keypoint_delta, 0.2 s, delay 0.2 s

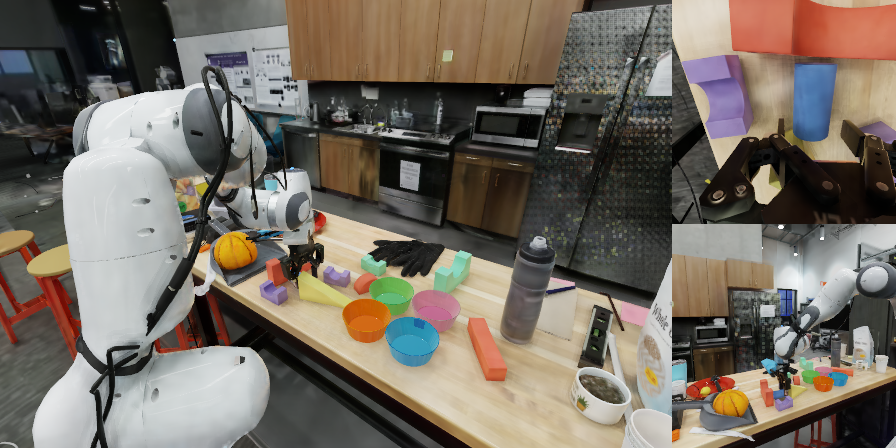R -115 582 811, 1 100 0, 73 -1 68, 66. Camera 611, -2 44 90, 100 4 0

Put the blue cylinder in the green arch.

R499509501530499530465500471
